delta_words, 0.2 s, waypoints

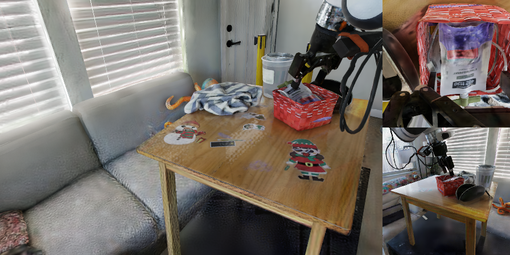R 304 238 655, -11 94 31, -93 1 -36, 81. Camera 348, -3 47 88, 100 7 0

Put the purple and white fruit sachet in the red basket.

R up 49 near 7 cw 1 tipleft 1 open 6
